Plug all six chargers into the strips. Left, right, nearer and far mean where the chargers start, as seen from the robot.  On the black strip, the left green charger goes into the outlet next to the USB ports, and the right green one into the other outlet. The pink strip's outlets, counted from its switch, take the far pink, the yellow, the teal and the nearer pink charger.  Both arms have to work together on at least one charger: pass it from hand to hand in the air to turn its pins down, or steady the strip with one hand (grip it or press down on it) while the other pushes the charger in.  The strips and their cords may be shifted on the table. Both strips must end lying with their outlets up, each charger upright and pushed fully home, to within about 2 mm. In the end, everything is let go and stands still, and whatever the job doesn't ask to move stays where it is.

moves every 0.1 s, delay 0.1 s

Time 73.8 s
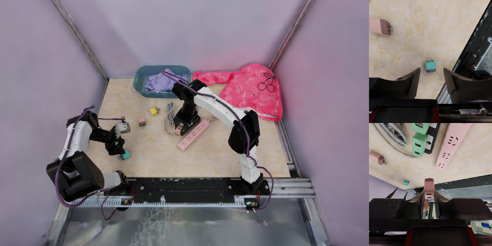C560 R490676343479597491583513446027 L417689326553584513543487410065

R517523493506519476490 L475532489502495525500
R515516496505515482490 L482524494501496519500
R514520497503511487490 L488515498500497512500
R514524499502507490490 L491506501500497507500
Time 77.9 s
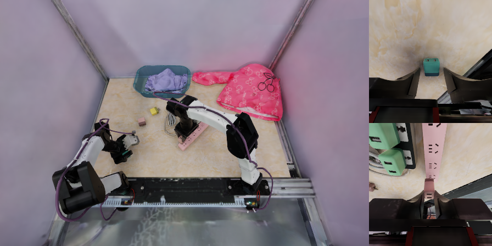C560 R493691338501600500573499432027 L413708322530594516547501411065

L499504499
L500504499
L500503499
hold
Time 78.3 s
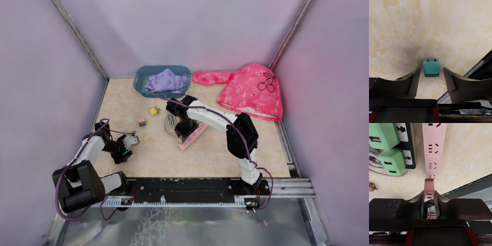C560 R493691338501600500573499432027 L413709322530594516547500412065

hold
hold
hold
hold
R501506500499500498490 L500500500500500500461
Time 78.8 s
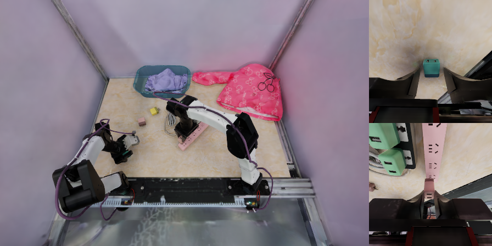C560 R493691338501600500573499432027 L413709322530594516547500412065

R501511499498500497490 L500500500500500500461
R501514499497500496490 L500500500500500500473
R502517499496500496490 L500500500500500500486
R502515500497501496490 L500500500500500500486
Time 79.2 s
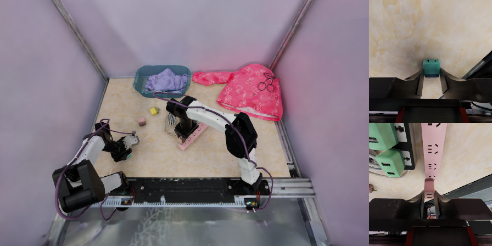C560 R493693338503600498573497432027 L413709322530594516547500412041

R501511500498500497490 L500500500500500500486
R500506499
R500505500
R500508500500501500490
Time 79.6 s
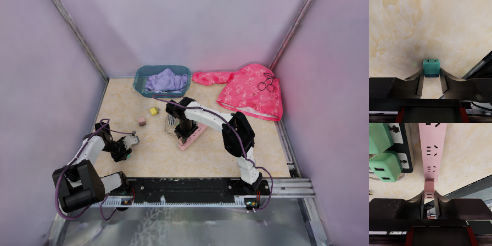C560 R493696338505600497573494432027 L413709322530594516547500412041

R501511501501501501490
R501519500503501502490
R501523500504501503490
R501529501504501502490 L505485501499501496490
